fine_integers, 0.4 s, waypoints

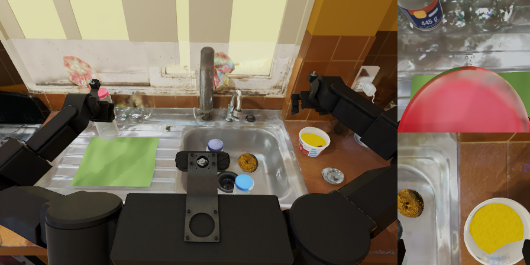R 532 -386 337, 38 -2 -92, -2 -100 1, 99. L 508 365 323, 59 -2 -80, -3 -100 0, 73. Camera -185 6 907, 72 1 -69, 1 -100 1
53223,-38645,33741,30663,-274,6069,9920,50794,36515,32344,29694,-440,9801,7254

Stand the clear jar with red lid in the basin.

53244,-38625,33763,30660,-272,6078,10000,48018,19320,32019,29174,-2904,9345,5776
